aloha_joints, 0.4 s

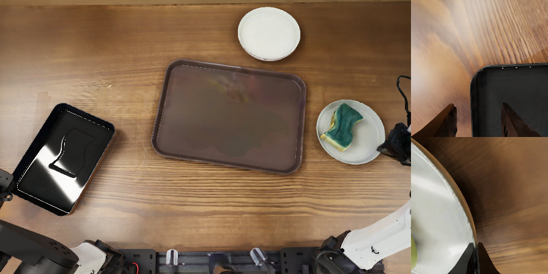R joints -44 115 73 -53 -18 -11, 279 -437 28, 16 29 -94, -53 -78 -33, 3. L joints 57 86 54 -42 3 -6, 172 506 94, 20 20 -96, 89 -45 10, 34. Camera 29 29 904, 31 0 -95, -1 -100 0
[1.003, 1.508, 0.949, -0.737, 0.047, -0.106, 0.36, -0.766, 2.001, 1.266, -0.922, -0.320, -0.184, 0.03]

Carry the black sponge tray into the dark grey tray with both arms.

[1.003, 1.508, 0.949, -0.737, 0.047, -0.106, 0.35, -0.763, 1.997, 1.257, -0.911, -0.317, -0.180, 0.26]
